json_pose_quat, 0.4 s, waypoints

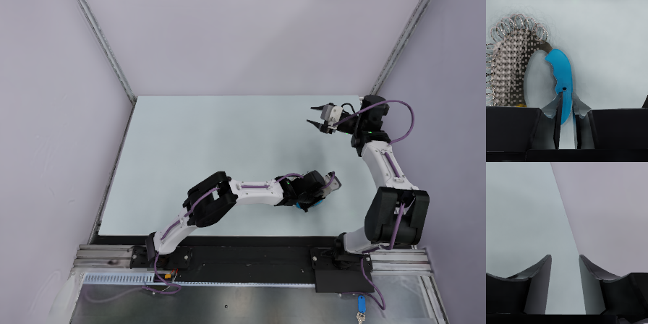R 409 -204 289, 46 87 -16, 71 -26 65, 37. L 205 -232 38, 26 -64 -72, -93 -38 0, 10. Camera -184 8 967, 52 2 -86, 1 -100 -1
{"right": {"position": [0.409, -0.204, 0.289], "rotation": [0.118, -0.472, -0.596, -0.639], "gripper": 0.037}, "left": {"position": [0.205, -0.232, 0.038], "rotation": [0.209, 0.770, -0.517, 0.308], "gripper": 0.010}}

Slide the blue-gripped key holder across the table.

{"right": {"position": [0.408, -0.204, 0.288], "rotation": [0.114, -0.473, -0.595, -0.640], "gripper": 0.036}, "left": {"position": [0.206, -0.232, 0.019], "rotation": [0.205, 0.772, -0.521, 0.301], "gripper": 0.000}}
